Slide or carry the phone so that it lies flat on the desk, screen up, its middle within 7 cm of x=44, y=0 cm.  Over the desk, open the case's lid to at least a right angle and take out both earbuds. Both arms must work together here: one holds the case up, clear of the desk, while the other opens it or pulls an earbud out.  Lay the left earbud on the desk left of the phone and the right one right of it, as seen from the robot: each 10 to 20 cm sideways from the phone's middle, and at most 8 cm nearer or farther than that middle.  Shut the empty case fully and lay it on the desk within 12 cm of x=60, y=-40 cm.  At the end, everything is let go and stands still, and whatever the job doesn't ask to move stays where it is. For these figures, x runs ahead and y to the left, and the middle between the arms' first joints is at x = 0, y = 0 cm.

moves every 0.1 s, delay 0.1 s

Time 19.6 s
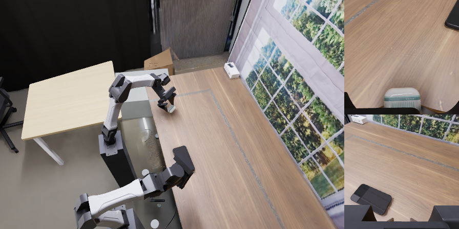C553 R521745347562553557569498427028 L501787473559569458436509424057

R497516556503471491500 L524463439501522471490
R496517556503471491500 L525465448501521470490
R495516556503471490500 L523466454501519469490
R494516557503471490500 L520468468501519469490
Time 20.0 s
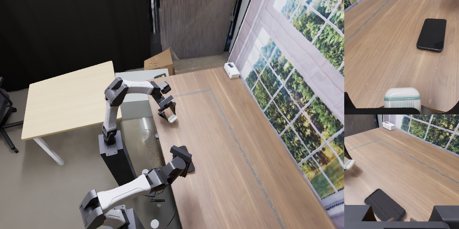C553 R521748364548547574585493448028 L504784452559556442423518439057

R493516556503471490500 L517470477501519469490
R493515556504471490500 L515471489502514474490
R493511556504471489500 L511476495502509481490
R494506556506471487500 L508481499502505487490
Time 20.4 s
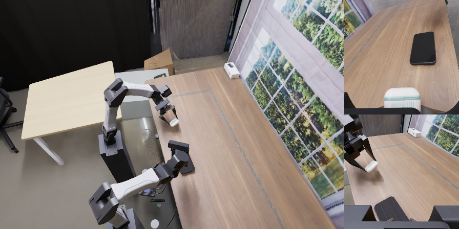C553 R519754380529543586596489473028 L508780443559543432419533451057

R494502556507471486500 L506484502501503490490
R493503555507471487500 L505486502501502492490
R493506554506471487500 L505486502501502493490
R491509552506471488500 L504488502501501494490
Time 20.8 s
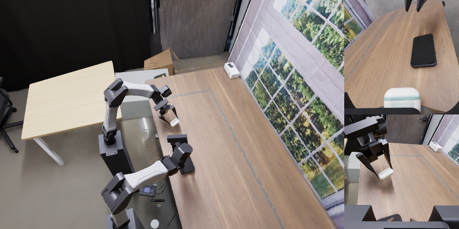C553 R518756396509536593598480498028 L508779443559540430420538454057

R489512549505470489500 L504489503501500496490
R488514546505470489500 L503491503501500497490
R487516544504470490500 L503492504
R484520540503471491500 L502493504
